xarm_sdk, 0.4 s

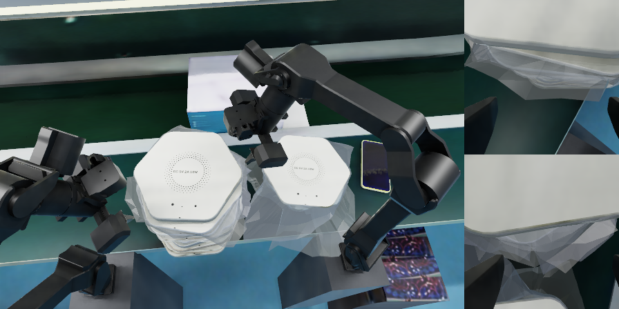R 225 -54 194, -7 39 -92, 97 23 3, 68. L 112 210 193, 24 -36 -90, -87 -50 -3, 69. Camera -124 2 764, 50 -4 -86, -9 -100 0
right.set_servo_cartesian([225.5, -53.7, 194.4, 178.3, -23.3, 104.2])
right.set_gripper_position(672)
left.set_servo_cartesian([111.9, 210.2, 193.3, -178.1, -25.7, -61.1])
left.set_gripper_position(682)

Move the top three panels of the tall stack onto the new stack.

right.set_servo_cartesian([224.9, -50.6, 169.3, 179.2, -21.8, 107.9])
right.set_gripper_position(671)
left.set_servo_cartesian([114.2, 206.3, 168.3, -178.9, -21.9, -64.0])
left.set_gripper_position(675)
